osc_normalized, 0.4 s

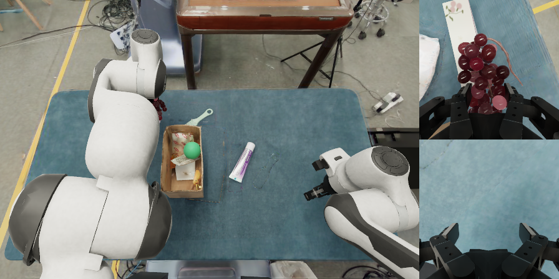R 394 -386 118, -1 0 -100, 39 -92 0, 85. L 714 221 135, 1 17 -98, 93 -35 -6, 45. Camera 236 -25 889, 40 2 -92, 4 -100 0

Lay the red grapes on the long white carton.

[0.000, 0.000, 0.000, 0.000, 0.000, 0.000, -1.00, -0.080, 0.168, 0.002, 0.035, -0.034, 0.216, 0.88]
